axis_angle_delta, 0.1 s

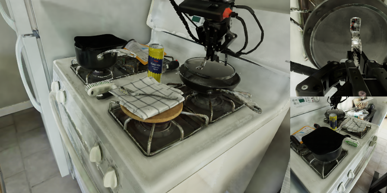R 769 -49 142, 14 0 -99, 4 100 1, 16. Camera 228 -377 351, 54 65 -53, 79 -62 4

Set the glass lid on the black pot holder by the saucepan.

position: -1.1 1.7 3.6; rotation: -0.76 0.15 -0.63 0.4; gripper: 0.0
